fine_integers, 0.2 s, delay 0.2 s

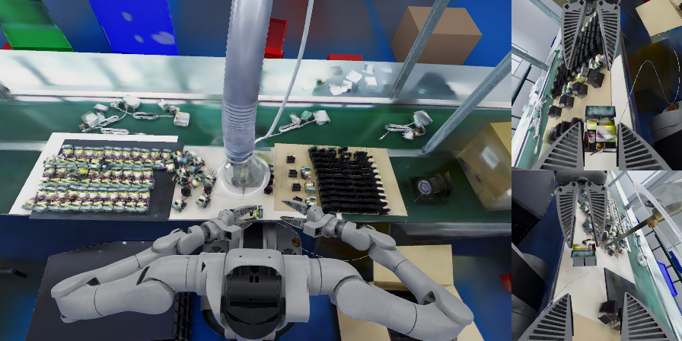R 360 -126 102, 50 76 -42, 66 -2 75, 64. L 347 5 84, 54 -71 -46, -67 -3 -74, 43. Camera -191 9 1245, 54 -1 -84, 1 -100 2
35971,-12579,10197,-14637,-21962,-16914,6378,34712,465,8435,-15315,21611,-16173,4333

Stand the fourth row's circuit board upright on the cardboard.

36081,-10588,9605,-14243,-22404,-16821,6492,36030,-2282,9506,-14735,21705,-16138,3761
